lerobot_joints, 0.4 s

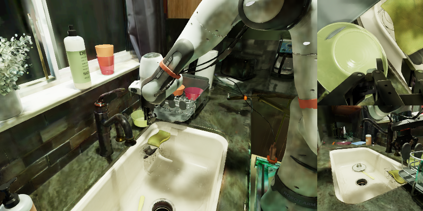R joints 10 19 -21 -125 -1 155 -62, 598 -127 49, 18 -16 -97, -78 58 -23, 31. Camera 180 533 521, 42 -79 -45, -88 -47 0
{"j1.pos": 10.2, "j2.pos": 18.6, "j3.pos": -20.7, "j4.pos": -125.3, "j5.pos": -1.5, "j6.pos": 154.6, "j7.pos": -61.9, "grip.pos": 36}

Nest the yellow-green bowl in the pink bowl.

{"j1.pos": 7.4, "j2.pos": 22.0, "j3.pos": -18.3, "j4.pos": -123.7, "j5.pos": 1.7, "j6.pos": 157.5, "j7.pos": -64.6, "grip.pos": 32}
